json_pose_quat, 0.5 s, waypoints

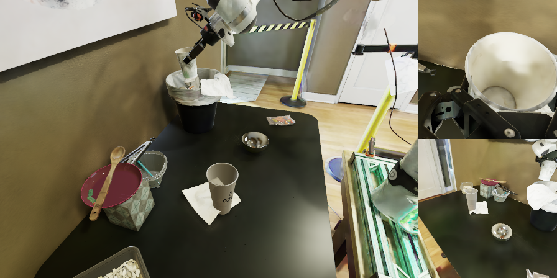R 797 -253 390, 72 18 -67, 26 -96 2, 82. Camera 351 559 652, 33 -73 -60, -92 -39 -3
{"arm": {"position": [0.797, -0.253, 0.390], "rotation": [0.045, -0.906, -0.126, -0.402], "gripper": 0.082}}

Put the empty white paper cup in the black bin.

{"arm": {"position": [0.823, -0.260, 0.299], "rotation": [0.055, -0.906, -0.119, -0.403]}}
